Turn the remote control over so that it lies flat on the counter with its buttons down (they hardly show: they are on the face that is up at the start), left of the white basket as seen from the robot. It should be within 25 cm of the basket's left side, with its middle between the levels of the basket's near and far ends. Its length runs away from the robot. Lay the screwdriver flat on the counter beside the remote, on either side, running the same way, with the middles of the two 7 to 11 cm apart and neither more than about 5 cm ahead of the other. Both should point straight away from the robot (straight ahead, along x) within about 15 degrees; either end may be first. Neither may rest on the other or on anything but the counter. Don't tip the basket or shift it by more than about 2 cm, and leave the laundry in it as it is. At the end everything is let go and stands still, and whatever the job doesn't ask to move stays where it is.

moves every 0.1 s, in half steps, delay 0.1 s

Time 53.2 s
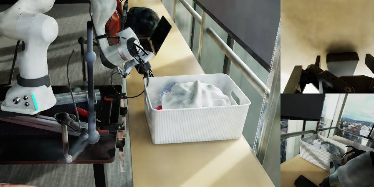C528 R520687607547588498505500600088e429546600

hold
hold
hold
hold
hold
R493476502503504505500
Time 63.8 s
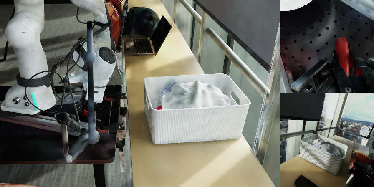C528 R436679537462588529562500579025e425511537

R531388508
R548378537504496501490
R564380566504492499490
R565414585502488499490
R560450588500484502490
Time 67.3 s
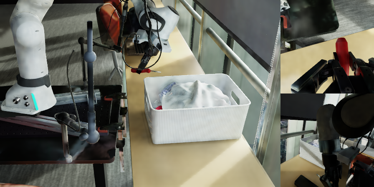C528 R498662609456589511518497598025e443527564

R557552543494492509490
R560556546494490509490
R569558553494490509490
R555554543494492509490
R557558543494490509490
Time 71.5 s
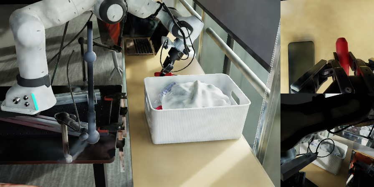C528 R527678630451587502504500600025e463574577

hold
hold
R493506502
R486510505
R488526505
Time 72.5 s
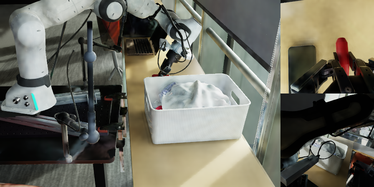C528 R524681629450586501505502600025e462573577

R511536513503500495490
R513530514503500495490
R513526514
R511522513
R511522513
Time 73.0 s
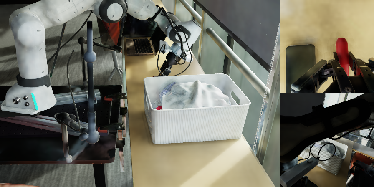C528 R524683629450587501505502600025e462574577

R511522513
R511522513503500497519
R510518511503498497519
R508512508502498499519
R509506506502500499512
R507502504
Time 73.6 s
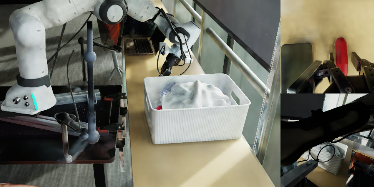C528 R525686630451587501505501600042e462576578

R503500503
hold
hold
hold
hold
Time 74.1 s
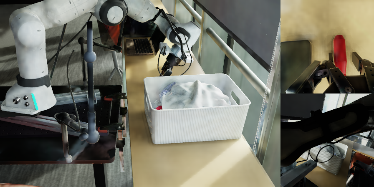C528 R526686631452588502505500600044e462576578

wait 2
R500482498
R503466497
R508430492500500498500
R512396486499500496500
R518370471498498483518
R517356457496498474518
R515356442495498464531
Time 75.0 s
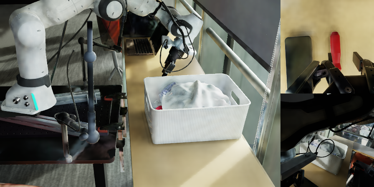C528 R530677632456590504505499600047e462572577

R507360432492498457522
R495378431492498459524
R484394432491498463515
R473432446492498475508
R467464459493498486500
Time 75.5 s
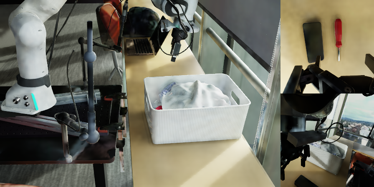C528 R540652624481598503505498600088e453544573

R466488471494498492500
R474500479495498495500
R480502482495498497500
R483498485495498497500
R483494487
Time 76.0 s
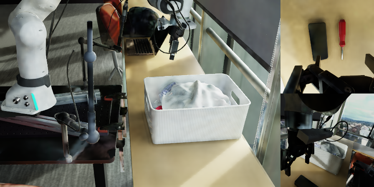C528 R538650621485599502505499600088e448537572

R484496492
R489498493
R495502497
R499504498
R502504500
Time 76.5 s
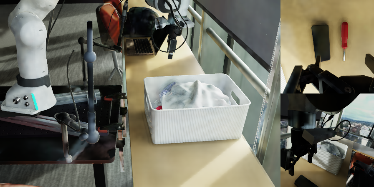C528 R535648620486599500504500600088e446534571

R503504503
R503502503
R503502503
R503502503
R503502503
R503502503
R503502503
R503502503
R503502503
R503502503
R503502503
R505502503
R503502503
R504502501
hold
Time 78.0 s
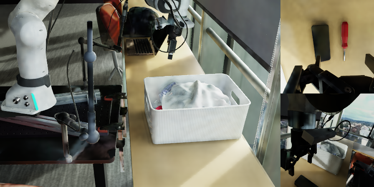C528 R536649620486599500504500600088e446534571

hold
hold
hold
hold
hold
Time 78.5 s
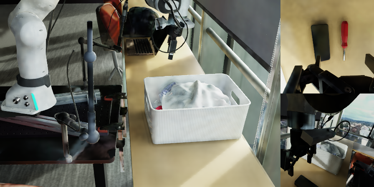C528 R536649620486599500504500600088e447535572

hold
hold
hold
hold
hold
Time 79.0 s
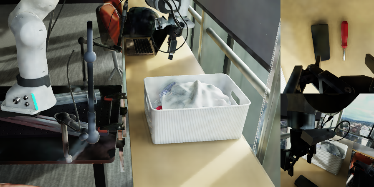C528 R536649620486599500504500600088e447535572

hold
hold
hold
hold
hold
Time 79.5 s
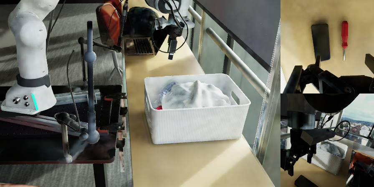C528 R536649620486599500504500600088e447535572

done
